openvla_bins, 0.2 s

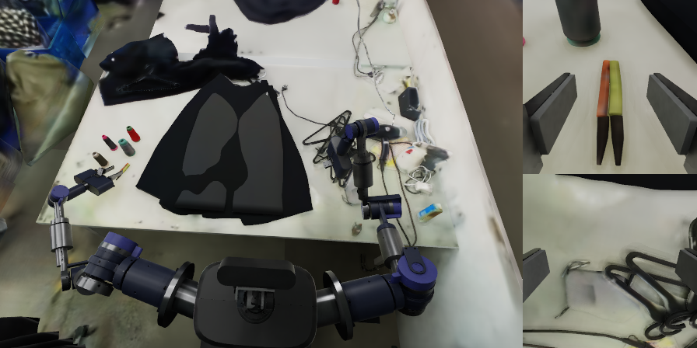R 320 -9 1291, -1 47 88, -21 -87 46, 89. L -742 -18 1451, 42 -43 80, 88 43 -22, 50. Camera 1327, 1 -47 -88

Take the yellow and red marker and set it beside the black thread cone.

128 128 128 128 128 128 254 125 122 107 128 129 127 255
